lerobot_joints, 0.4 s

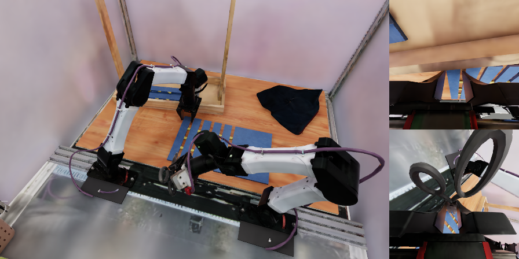R joints 78 68 33 2 -29 -73, 22 48 123, -32 81 -48, 40 58 71, 26. L joints -28 127 99 -56 -4 -27, 368 106 14, 12 0 -99, 0 -100 0, 48. Camera -325 -133 810, 61 18 -77, 28 -96 0
{"right_j1.pos": 78.2, "right_j2.pos": 68.5, "right_j3.pos": 32.6, "right_j4.pos": 2.1, "right_j5.pos": -28.7, "right_j6.pos": -73.0, "right_grip.pos": 29, "left_j1.pos": -27.7, "left_j2.pos": 127.0, "left_j3.pos": 99.2, "left_j4.pos": -55.7, "left_j5.pos": -3.6, "left_j6.pos": -27.2, "left_grip.pos": 53}

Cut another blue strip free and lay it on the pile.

{"right_j1.pos": 78.7, "right_j2.pos": 67.8, "right_j3.pos": 32.4, "right_j4.pos": 2.9, "right_j5.pos": -26.7, "right_j6.pos": -72.1, "right_grip.pos": 0, "left_j1.pos": -27.7, "left_j2.pos": 127.0, "left_j3.pos": 99.2, "left_j4.pos": -55.7, "left_j5.pos": -3.6, "left_j6.pos": -27.2, "left_grip.pos": 53}
